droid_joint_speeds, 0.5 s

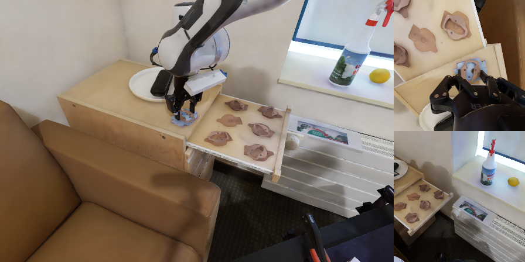R joints 25 56 1 -83 0 139 -3, 637 301 11, -2 2 -100, -44 90 2, 62. Camera 45 432 492, 70 -21 -68, -24 -97 5

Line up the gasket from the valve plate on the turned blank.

[-0.46, -0.25, 0.19, -0.45, -0.24, 0.18, -1.25, 0.50]
